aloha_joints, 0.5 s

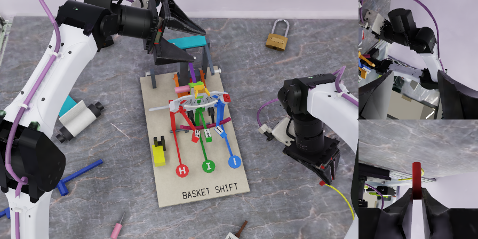R joints 10 111 74 -78 14 -33, 229 -322 80, -35 -30 -89, 71 -70 -5, 11. L joints -19 128 128 -43 61 -66, 435 -14 303, 6 -94 -34, 29 -31 91, 60. Camera 5 6 868, 42 1 -91, 0 -100 -1
[-0.327, 2.242, 2.242, -0.755, 1.059, -1.151, 0.68, 0.171, 1.935, 1.290, -1.357, 0.237, -0.572, 0.13]

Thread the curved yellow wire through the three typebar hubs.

[-0.327, 2.242, 2.242, -0.755, 1.059, -1.151, 0.68, 0.171, 1.820, 1.269, -1.315, 0.246, -0.570, 0.00]
